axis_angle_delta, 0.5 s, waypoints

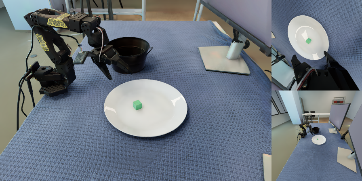R 185 -48 87, 27 -9 -96, -83 48 -28, 78. Camera 263 -489 388, -2 78 -63, 100 2 -2

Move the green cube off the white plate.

position: 4.5 -2.7 -1.3; rotation: 0.27 0.43 -0.86 19.2; gripper: 5.4
